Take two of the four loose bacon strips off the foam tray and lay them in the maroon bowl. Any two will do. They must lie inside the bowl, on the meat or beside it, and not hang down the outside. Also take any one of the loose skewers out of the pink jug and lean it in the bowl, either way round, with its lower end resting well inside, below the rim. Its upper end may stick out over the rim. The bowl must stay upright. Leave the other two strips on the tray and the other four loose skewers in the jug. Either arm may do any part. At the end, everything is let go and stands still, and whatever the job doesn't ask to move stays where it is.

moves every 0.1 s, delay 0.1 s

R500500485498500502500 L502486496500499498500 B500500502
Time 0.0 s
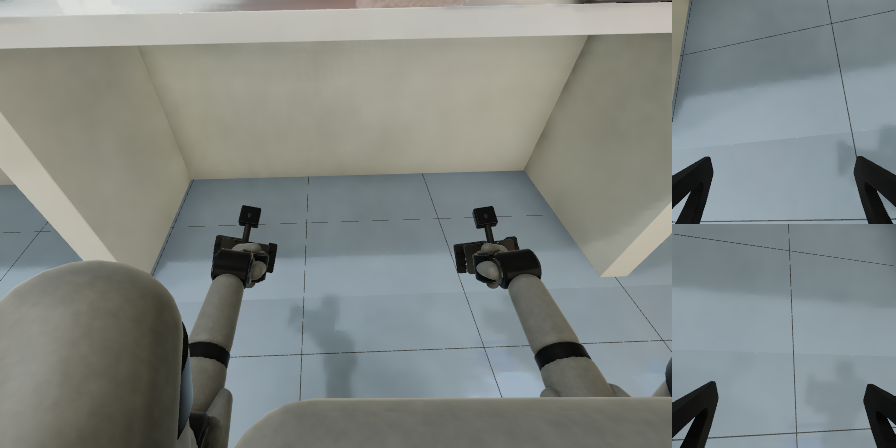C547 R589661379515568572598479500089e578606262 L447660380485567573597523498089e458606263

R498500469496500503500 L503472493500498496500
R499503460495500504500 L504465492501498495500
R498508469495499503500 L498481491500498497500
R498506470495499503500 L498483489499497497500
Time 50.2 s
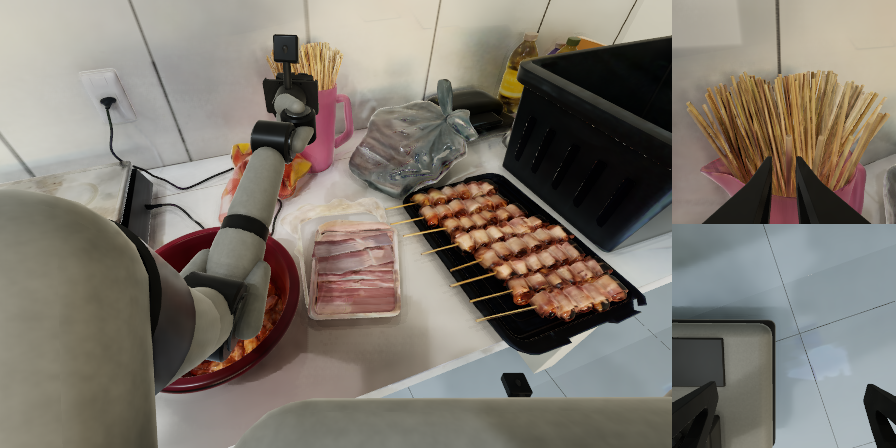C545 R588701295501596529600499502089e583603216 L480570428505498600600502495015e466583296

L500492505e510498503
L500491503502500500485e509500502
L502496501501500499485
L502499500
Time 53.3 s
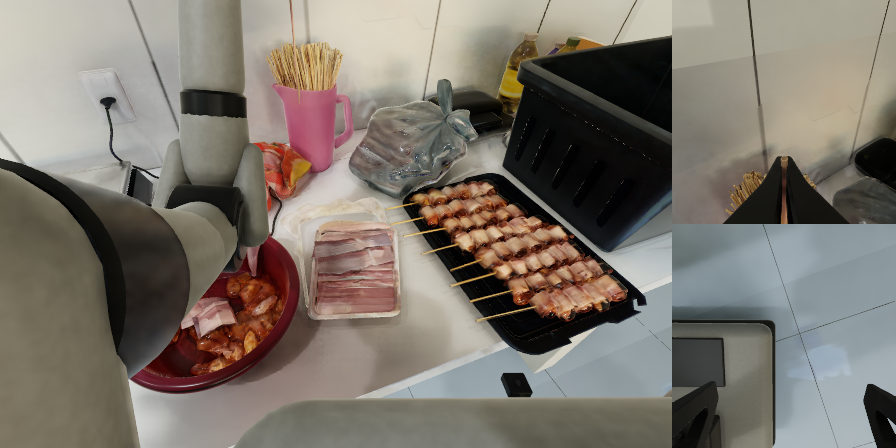C545 R588701295501596529600499502089e583603216 L482510411520512597598502480002e468561308

L502512482493507502498
L508519475489512503498
L504512481493508503498
L501512481494507504498
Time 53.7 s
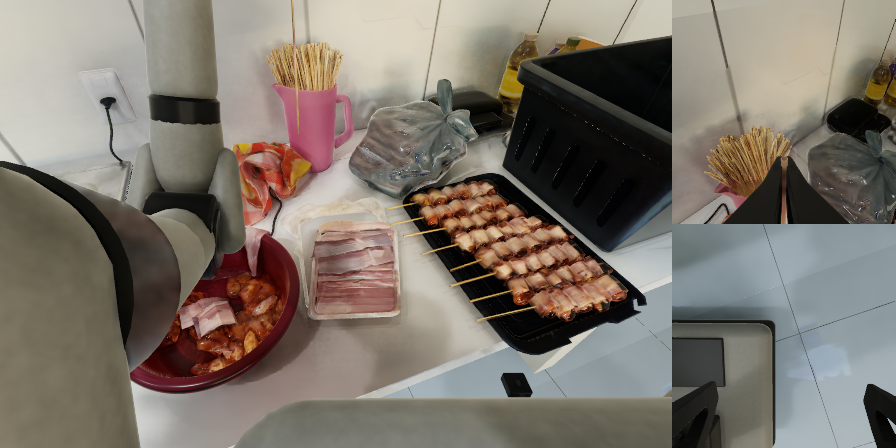C545 R588701295501596529600499502089e583603216 L484517402531525592594501467002e462562306

L507519475490511504498
L504514481492508504498
L504514482493508504498
L508519475491511505498
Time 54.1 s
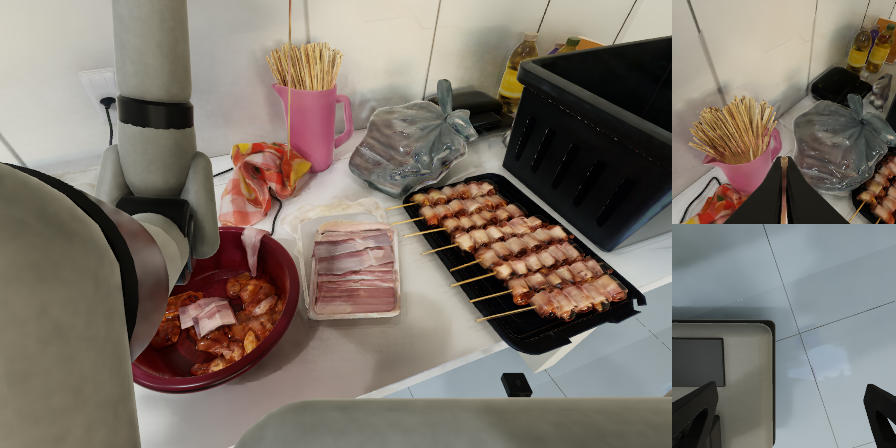C545 R588701295501596529600499502089e583603216 L486524395540537584590501456002e455561304

L505515480493508505498
L498518484493505507498
L505524479491509507498
L503520482493507507498
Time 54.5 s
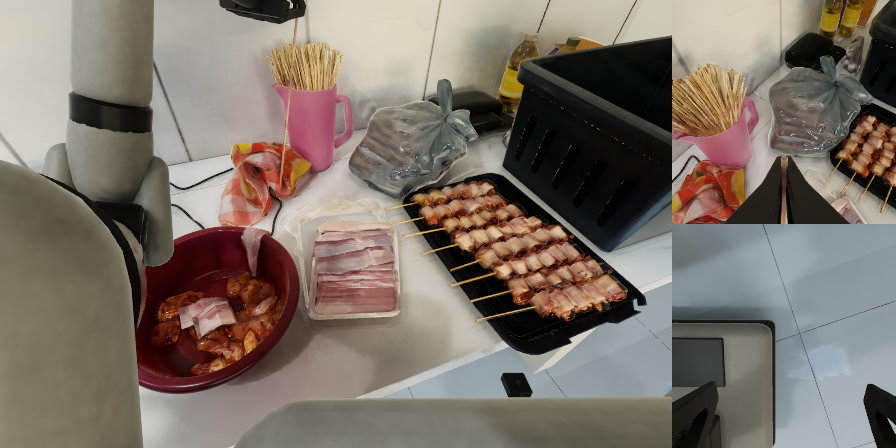C545 R588701295501596529600499502089e583603216 L489532385549549572583499444002e445559300

L501519483494507507498
L505524479493509508498
L506522480494509506498
L506523481494508506498e477483485
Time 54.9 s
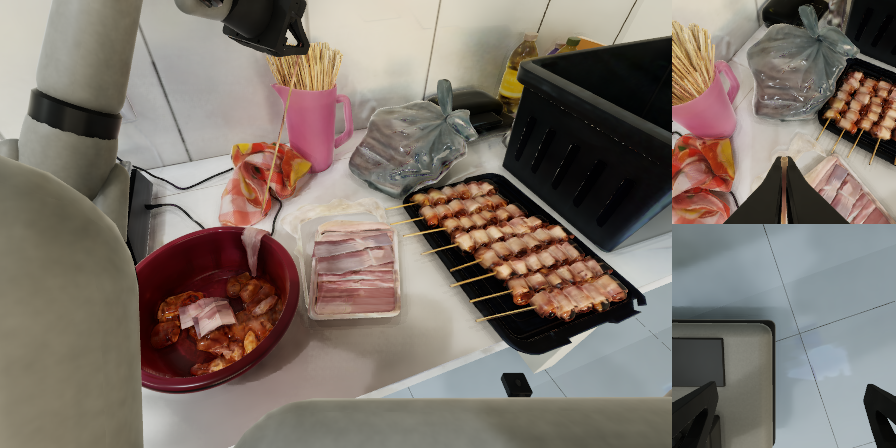C545 R588701295501596529600499502089e583603216 L490542378551561561576500436002e437555295

L506527480493509507498e475477483
L501527483494507509498
L502522483496507508498
L506525481496509508498
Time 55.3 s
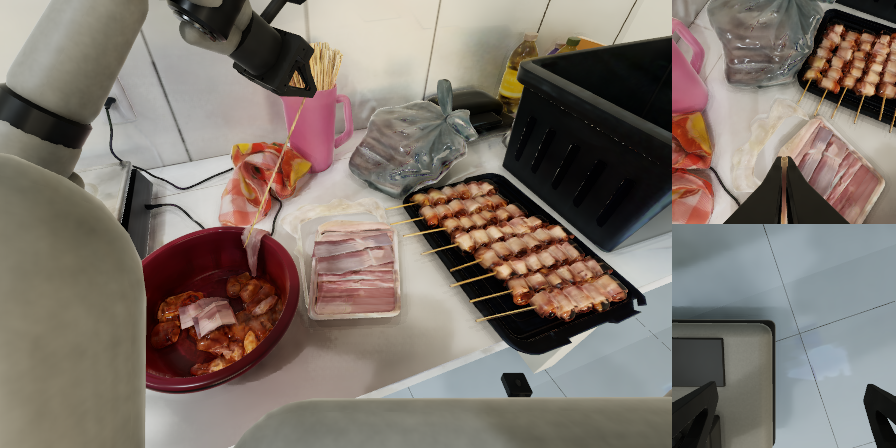C545 R588701295501596529600499502089e583603216 L492554370552572546568498427002e429549289

L506527481495509508498e486470486
L503525482495508509498e488467487
L501521483496507509498
L503521484497508508498
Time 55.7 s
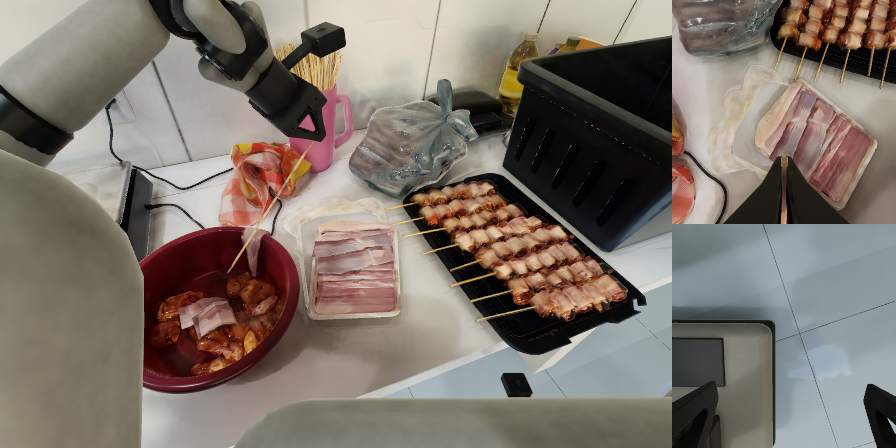C545 R588701295501596529600499502089e583603216 L495568361547582532558499418002e425541284

L506526482496509508498
L506527482496509508498e501483497
L505525483497508509498e502482498
L502525486497507509498
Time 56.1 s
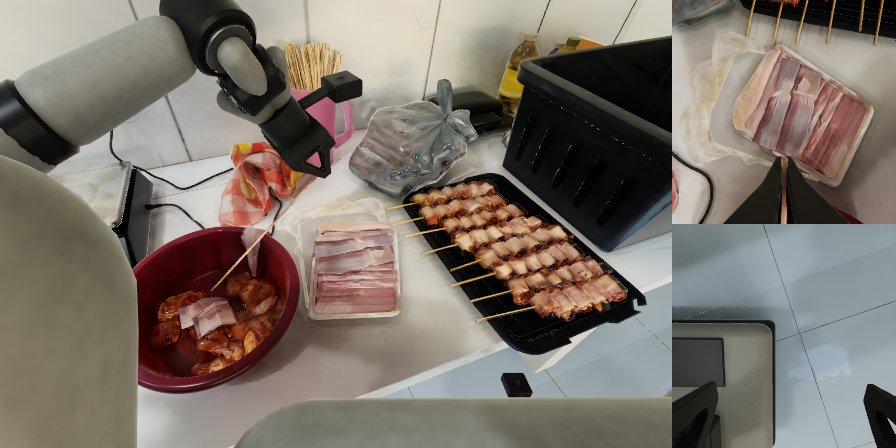C545 R588701295501596529600499502089e583603216 L497580353541589521548498412002e425537284

L502526489498506509498
L504528488497506508498
L505518490498505505498
L502514497499502504498
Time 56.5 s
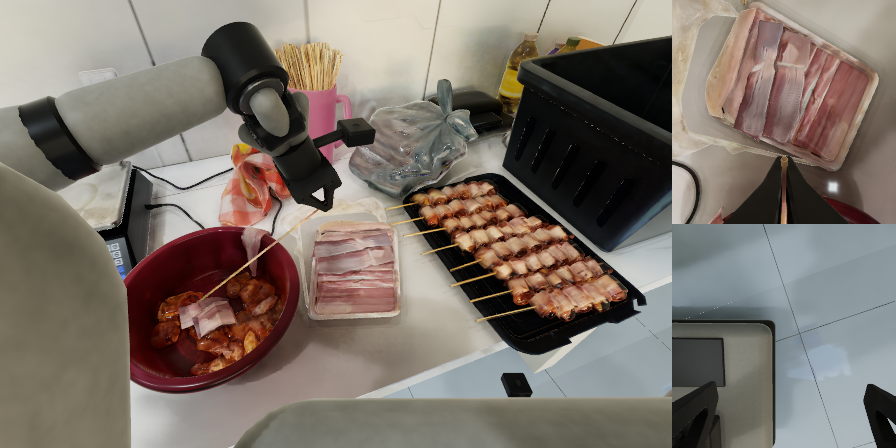C545 R588701295501596529600499502089e583603216 L497592348532594513541499409002e426536285

L500514500499501504498e506494504
L500517498498501504498e506493504
L500510502501501503498
L502505502502501502498
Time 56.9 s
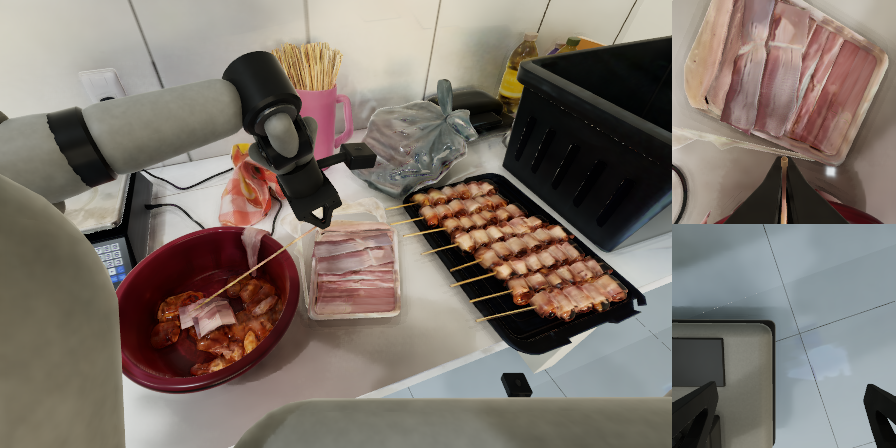C545 R588701295501596529600499502089e583603216 L496599346526596509541498409002e428535286

L502506501501501502498
L500507502
L500506501500500502498
L500507500e504494503
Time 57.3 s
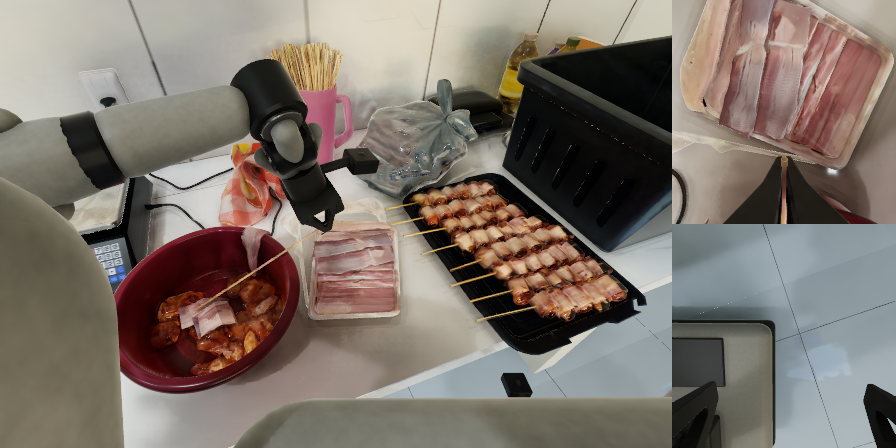C545 R588701295501596529600499502089e583603216 L497601346525596509540498408002e429536287

L500508500500501502498e504493502
L500502502
L503497502
L503498501
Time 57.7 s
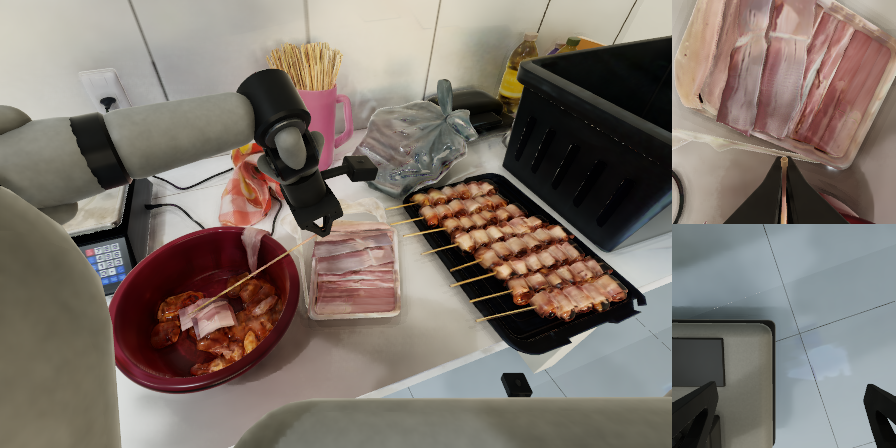C545 R588701295501596529600499502089e583603216 L496604346523597508540499408002e430535288

L502498501
L502498501
L502498501
hold
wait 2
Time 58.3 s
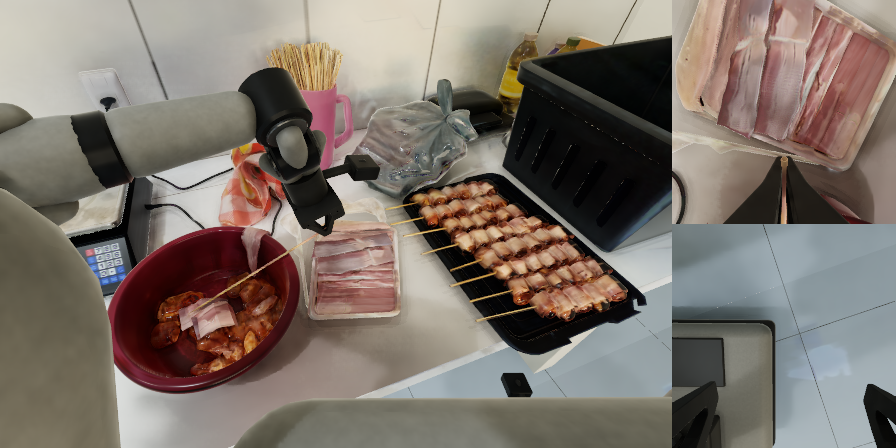C545 R588701295501596529600499502089e583603216 L496604346523597509540499408002e430534288

L500499500501500500524
L500497500501500500524
L499476500501500499521
L499454499501500498506
L495439500504502492500
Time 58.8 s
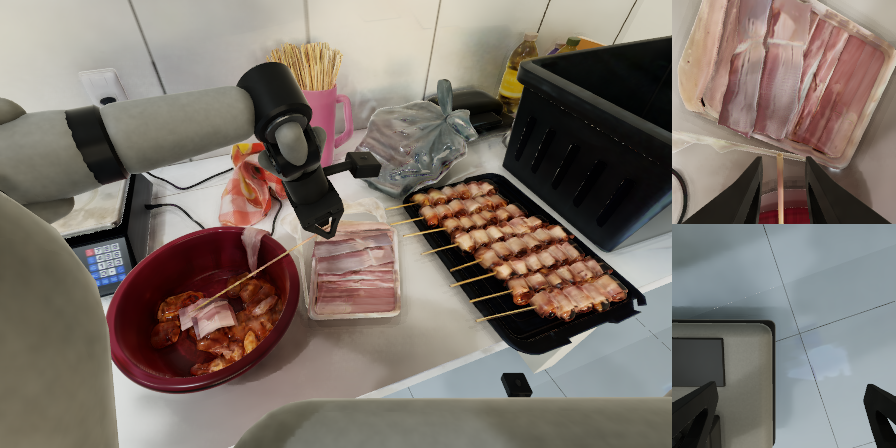C545 R588701295501596529600499502089e583603216 L497599346524597509539499408028e429532286

L490438500506502488500e478464466
L489467497503500492500
L493489499
L502499497
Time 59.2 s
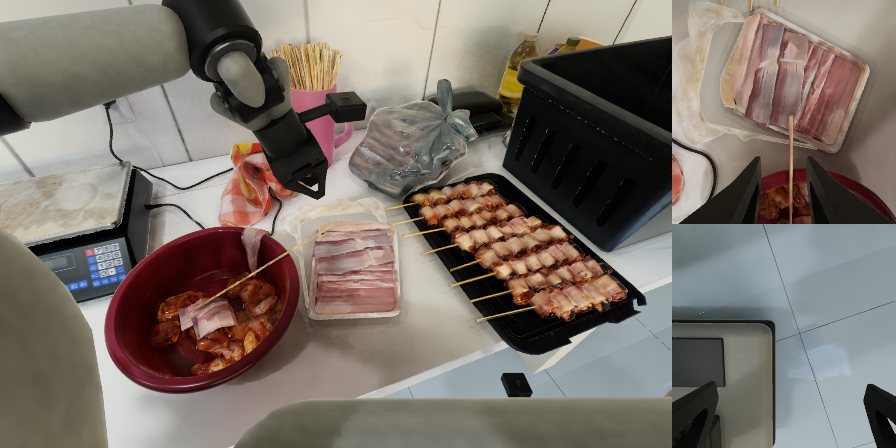C545 R588701295501596529600499502089e583603216 L493580347533593516538502408028e425521278

L502500497
L502500497
L502500498
hold
